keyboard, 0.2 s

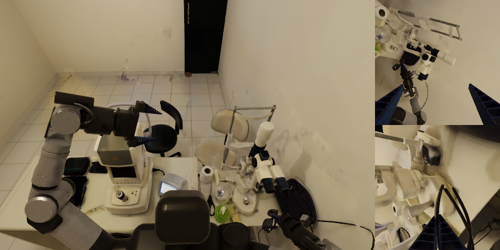R 446 1037 308, -19 63 75, 33 76 -56, 5. L -124 501 462, 80 49 35, 30 -82 48, 102. Camera 1178, -1 73 68, 100 1 0

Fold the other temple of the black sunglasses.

R> d23 f30 w30 k4 q13 l14 x5
